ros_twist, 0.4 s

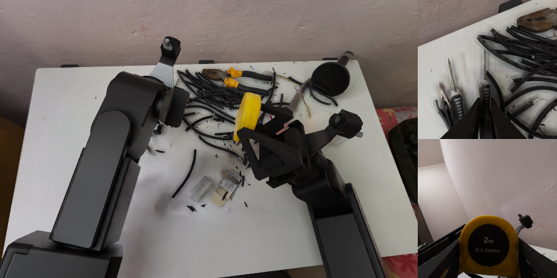R 464 -17 162, 48 75 45, 86 -30 -42, 62. L 576 99 16, 44 -19 -88, -39 -92 0, 12. Camera 329 79 459, 34 -12 -93, -9 -99 10

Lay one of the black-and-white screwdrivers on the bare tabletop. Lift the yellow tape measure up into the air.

right_twist: {linear: {x: 0.000, y: 0.000, z: 0.000}, angular: {x: 0.00, y: 0.00, z: 0.00}}
right_gripper: {position: 0.022}
left_twist: {linear: {x: 0.005, y: 0.049, z: 0.097}, angular: {x: 0.00, y: 0.01, z: 0.00}}
left_gripper: {position: 0.000}
